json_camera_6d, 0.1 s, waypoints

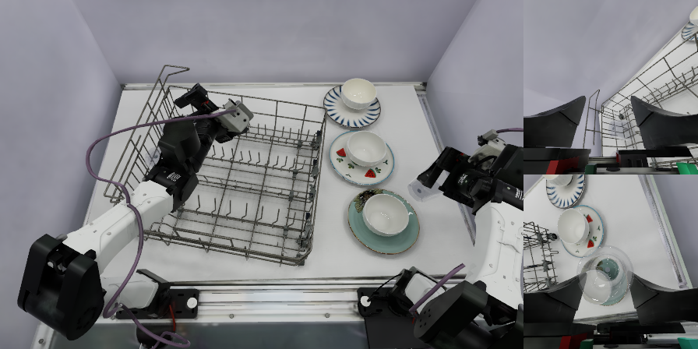R 440 19 778, 2 -29 96, 91 41 10, 81. L -116 -176 736, 32 -84 44, 66 53 53, 88. Camera 856, 0 -50 -87
{"right": {"position": [0.440, 0.019, 0.778], "rotation": [0.418, -0.866, -0.272, 0.908, 0.407, 0.101], "gripper": 0.081}, "left": {"position": [-0.116, -0.176, 0.736], "rotation": [0.682, -0.121, -0.721, 0.659, 0.531, 0.534], "gripper": 0.088}}

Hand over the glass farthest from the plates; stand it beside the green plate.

{"right": {"position": [0.475, 0.055, 0.795], "rotation": [0.362, -0.887, -0.288, 0.928, 0.371, 0.027], "gripper": 0.055}, "left": {"position": [-0.133, -0.163, 0.751], "rotation": [0.633, -0.309, -0.710, 0.757, 0.440, 0.484], "gripper": 0.088}}
